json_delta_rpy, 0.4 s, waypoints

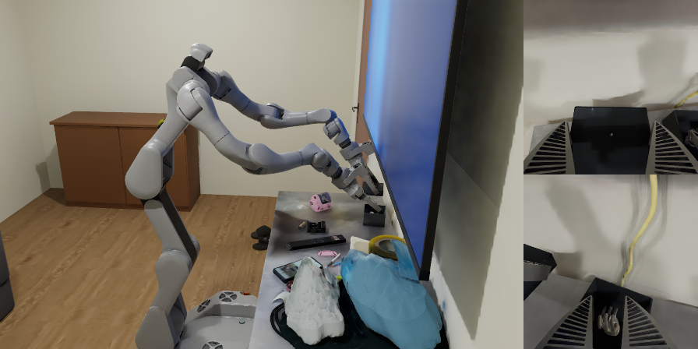R 745 47 71, 72 19 -67, 26 -97 0, 40. L 763 201 100, 60 -8 -80, -13 -99 0, 110. Base. Camera 458 -1830 887, -10 93 -34, 99 11 0

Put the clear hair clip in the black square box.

{"right": {"position": {"x": 0.4, "y": -0.9, "z": 26.2}, "rotation": {"roll": 0.0, "pitch": -0.1, "yaw": 0.0}}, "left": {"position": {"x": 0.0, "y": -0.2, "z": 0.2}, "rotation": {"roll": -0.1, "pitch": -0.1, "yaw": 0.0}, "grip": 0.87}}
